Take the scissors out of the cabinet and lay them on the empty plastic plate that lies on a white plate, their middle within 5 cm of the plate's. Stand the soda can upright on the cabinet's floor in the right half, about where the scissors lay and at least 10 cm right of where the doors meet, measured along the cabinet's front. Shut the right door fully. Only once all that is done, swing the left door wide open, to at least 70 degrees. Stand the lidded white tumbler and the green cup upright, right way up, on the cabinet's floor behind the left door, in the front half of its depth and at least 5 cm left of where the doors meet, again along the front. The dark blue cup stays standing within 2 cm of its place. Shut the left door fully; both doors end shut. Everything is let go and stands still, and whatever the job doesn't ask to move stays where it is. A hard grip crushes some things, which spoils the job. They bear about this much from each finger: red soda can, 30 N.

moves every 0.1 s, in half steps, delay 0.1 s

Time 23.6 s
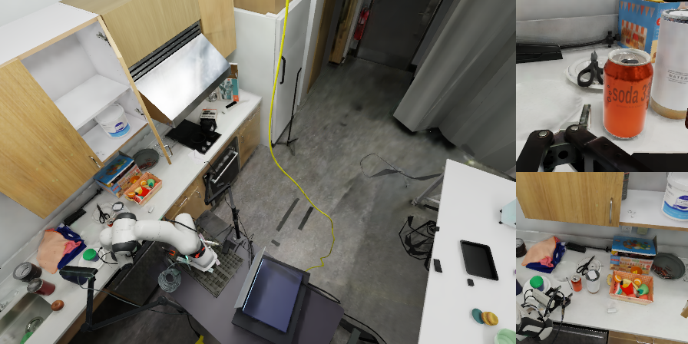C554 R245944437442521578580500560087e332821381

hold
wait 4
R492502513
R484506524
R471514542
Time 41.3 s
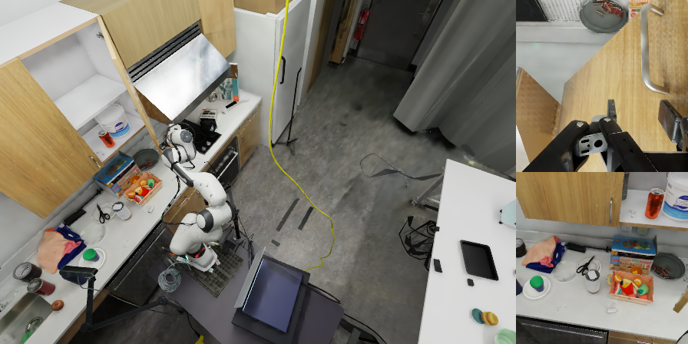C554 R355804523438564545446506416045e453802397

R327492455492496499500
R311492463492496499500
R302490471492494497500
R300488485492494497500
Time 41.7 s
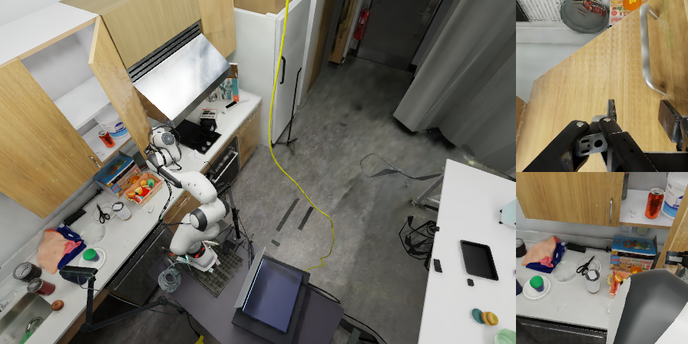C554 R333805514439567541448505415045e444796399

R300484499492494497500
R297478515492496499500
R295476527494496497500
R300474538494496497500
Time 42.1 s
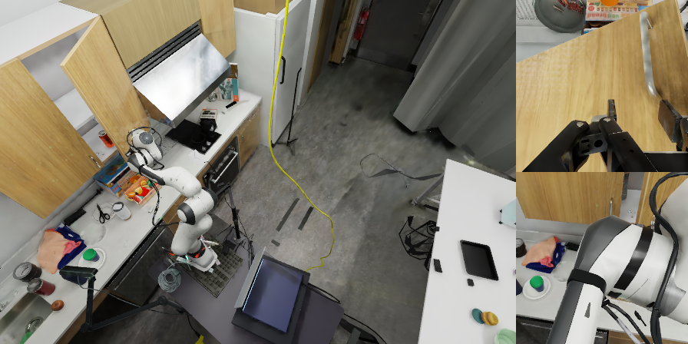C554 R307806509440572536451502413045e429788405

R305474547496496497500
R326474552497496495500
R348472553499494494500
R371470551501494494500
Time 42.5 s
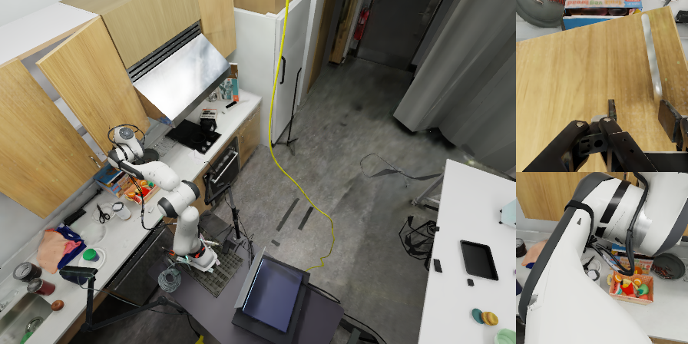C554 R282807512441575531451498413045e405784411

R385466549503494494500
R402468542505494497500
R413468537508494499500
R428470533508494499500
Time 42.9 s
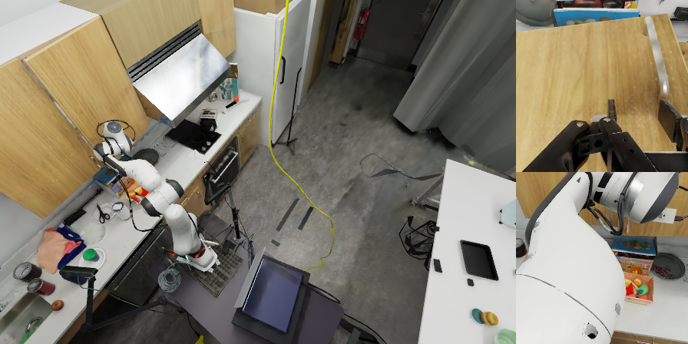C554 R268807517444578528451497413045e385785414

R441472529508494501500
R453472527508494501500
R460472524508494503500
R463474519508492503500
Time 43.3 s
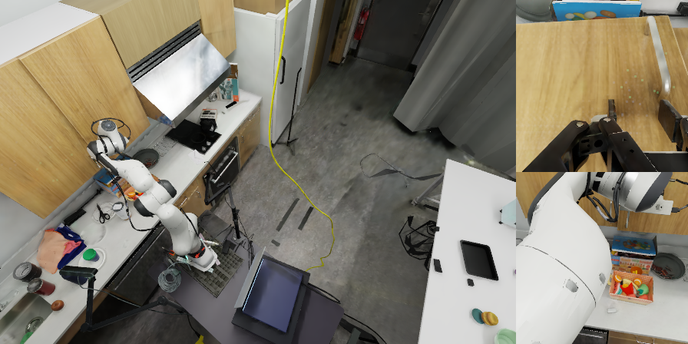C554 R262807520445578529451498413045e376787415

R463474517508492503500
R468476513508492503500
R470476512508492503500
R472476510508492503500
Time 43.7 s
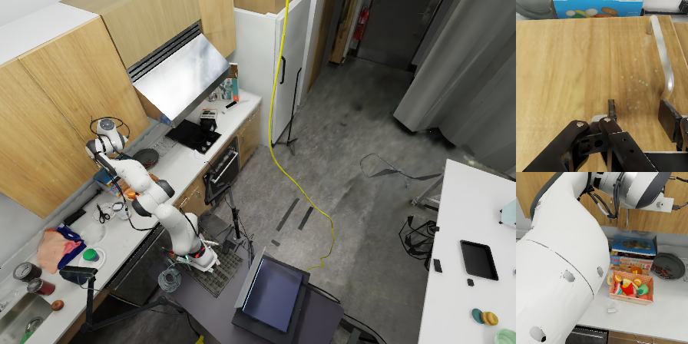C554 R261806521445578529451498413045e373788416

R474476508506492503500
R475478506506492503500
R475478506507492505500
R477480507508494503500
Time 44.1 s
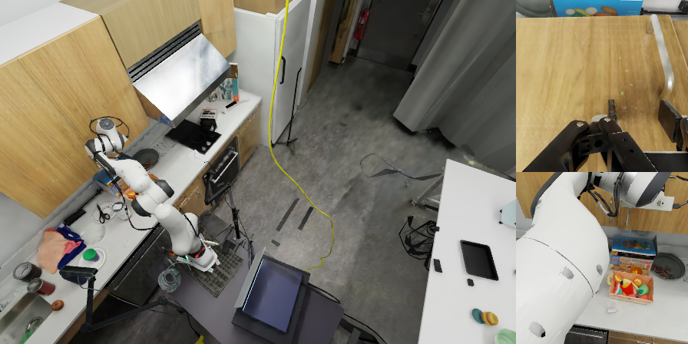C554 R260805522444578529452498412045e372789416

R483484505506498503500
R489488504
R497494504
R497494504
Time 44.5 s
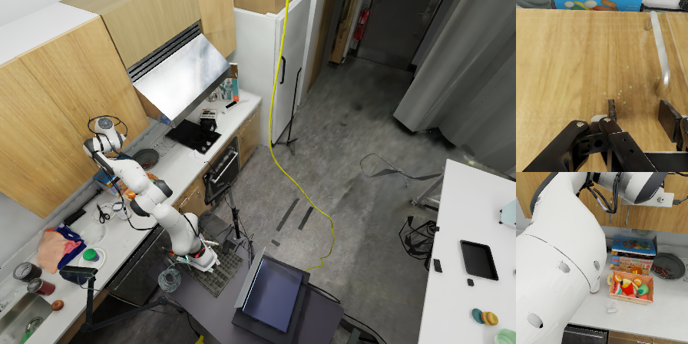C554 R258804522444577529454500411045e370790416

R497494504
R497494504
R495496503
R495496503
R495496503
R495496503
R495496503
R495496503
R495496503
R511496496
R524496488
R544502464
R562512437502500502500
R557536395499500506500
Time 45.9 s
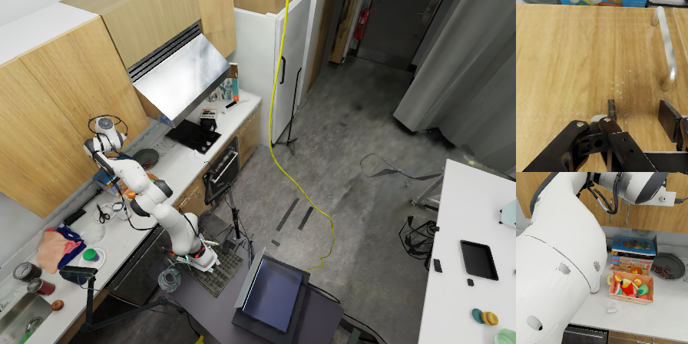C554 R259802523444576533453503412045e372789416

R544558359494498511500
R518580329494496513500
R499594312496494516500
R484596332496492514500
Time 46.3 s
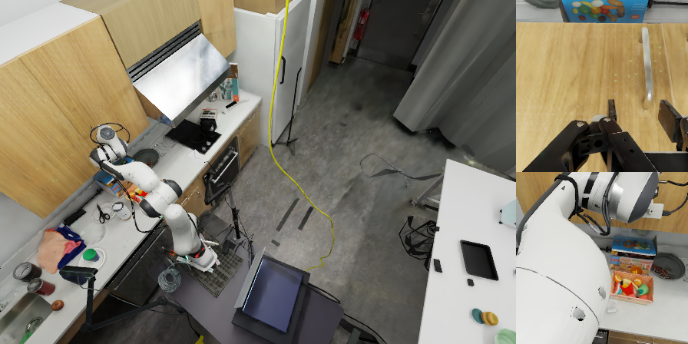C554 R262807514443573538448504414045e386784412

R477592359498492510500
R473580411499494506500
R469566449
R468546473
